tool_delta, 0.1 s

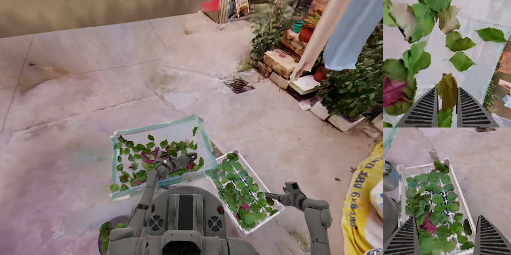R 539 1111 413, -15 82 56, 97 0 25, 119. L 47 1247 748, 70 42 58, 15 -88 45, 39. Camera 1695, 1 77 64, 100 -1 0

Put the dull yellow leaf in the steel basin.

R500500500500500500499 L505500481500500500498
